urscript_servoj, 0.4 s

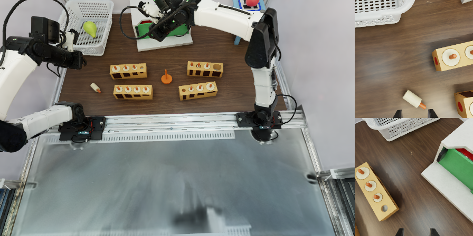R joints 55 119 112 -39 -1 0, 325 63 209, 40 57 -72, 82 -57 0, 23. L joints -10 48 48 -57 -1 0, 216 365 171, 52 -9 -85, -17 -99 0, 23. Camera -291 -23 746, 39 -1 -92, -3 -100 0
servoj([0.9547, 2.0696, 1.9517, -0.6792, -0.0110, 0.0061]) # right
rq_move(190) # right
servoj([-0.1790, 0.8412, 0.8315, -1.0035, -0.0095, -0.0022]) # left
rq_move(189) # left

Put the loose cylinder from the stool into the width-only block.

servoj([0.8666, 1.9199, 1.7714, -0.6173, -0.0158, 0.0005]) # right
rq_move(188) # right
rq_move(187) # left
